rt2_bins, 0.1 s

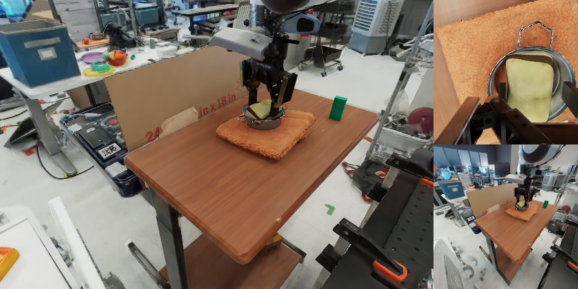R 620 38 68, 0 0 -100, 100 -8 0, 65. Camera 287 476 343, 61 -54 -58, -66 -75 -1

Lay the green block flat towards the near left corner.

0 127 127 139 126 128 129 65
